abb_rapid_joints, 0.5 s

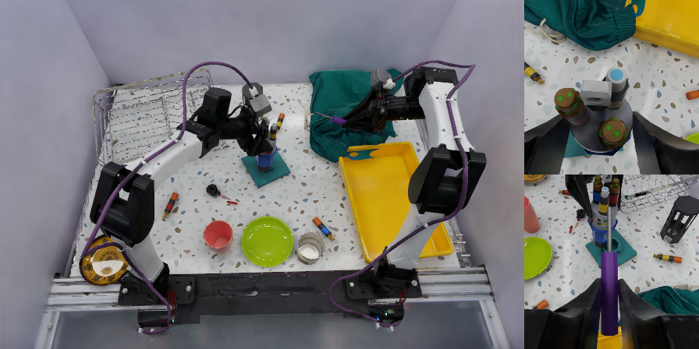R joints -10 109 105 -95 -77 -99, 362 -203 271, 13 97 -21, 99 -13 1, 17. L joints -27 100 74 -8 39 17, 375 2 181, 29 -85 -45, -93 -36 9, 60. Camera -178 23 961, 49 -1 -87, -3 -100 0
T_ROB_R: MoveAbsJ [-10.0,108.8,105.4,-94.7,-77.1,-99.3], vmax, fine, tool0;
T_ROB_R: g_MoveTo 16.9;
T_ROB_L: MoveAbsJ [-27.2,100.1,74.0,-8.1,38.5,17.3], vmax, fine, tool0;
T_ROB_L: g_MoveTo 59.8;

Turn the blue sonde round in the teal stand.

T_ROB_R: MoveAbsJ [-10.1,109.8,106.3,-96.3,-76.8,-100.7], vmax, fine, tool0;
T_ROB_R: g_MoveTo 0.0;
T_ROB_L: MoveAbsJ [-35.2,93.4,66.9,2.2,6.5,2.3], vmax, fine, tool0;
T_ROB_L: g_MoveTo 19.3;
